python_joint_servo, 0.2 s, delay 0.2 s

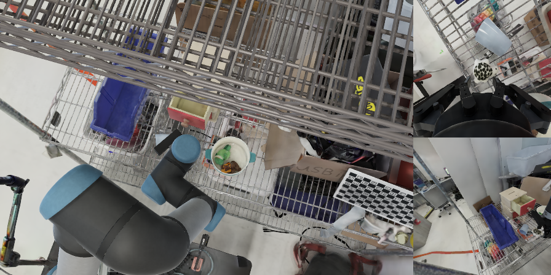R joints -197 -59 128 -156 -83 -79, 473 25 18, -1 13 -99, 88 -47 -7, 56. Camera 241 -146 1362, 25 9 -96, 32 -95 0
arm.servo_j([-3.440, -1.027, 2.238, -2.729, -1.450, -1.375])
arm.gripper.move(0.056)

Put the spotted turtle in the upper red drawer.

arm.servo_j([-3.439, -1.025, 2.239, -2.733, -1.450, -1.373])
arm.gripper.move(0.016)
